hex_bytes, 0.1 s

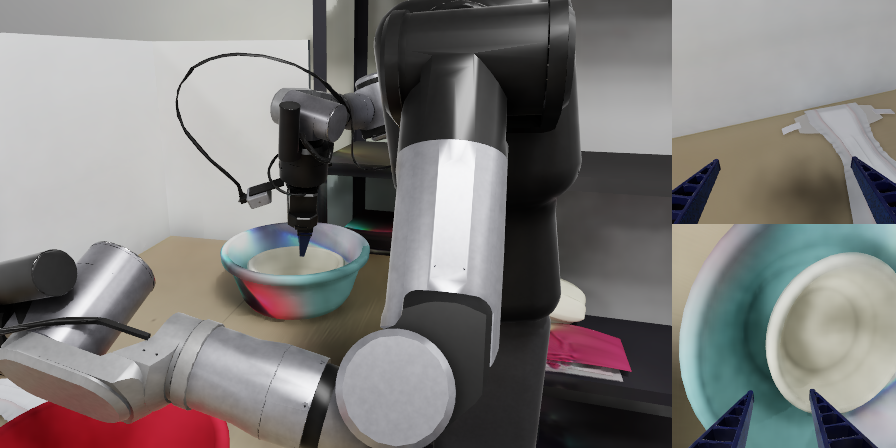R -71 355 1027, -14 95 29, -10 -31 95, 45. L -441 290 527, -84 26 47, 49 2 87, 103. Camera 520, 0 29 96, 100 0 0

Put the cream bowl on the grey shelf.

8047EB8AC80280A804940800800800800800800000
